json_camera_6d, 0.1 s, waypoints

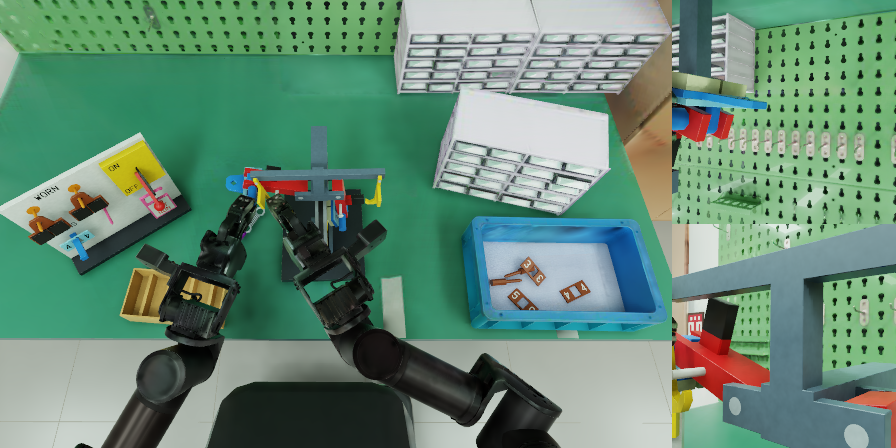R -108 -36 762, -56 -75 35, 0 43 90, 0. L -162 -33 775, 33 -85 41, 1 -43 -90, 15. Camera 990, 0 -43 -90
{"right": {"position": [-0.108, -0.036, 0.762], "rotation": [0.826, -0.509, 0.242, -0.002, 0.427, 0.904], "gripper": 0.000}, "left": {"position": [-0.162, -0.033, 0.775], "rotation": [-0.945, -0.298, 0.134, 0.007, -0.428, -0.904], "gripper": 0.015}}

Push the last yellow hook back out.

{"right": {"position": [-0.118, -0.035, 0.762], "rotation": [0.818, -0.520, 0.245, 0.000, 0.427, 0.904], "gripper": 0.000}, "left": {"position": [-0.162, -0.033, 0.776], "rotation": [-0.945, -0.298, 0.135, 0.007, -0.431, -0.903], "gripper": 0.010}}
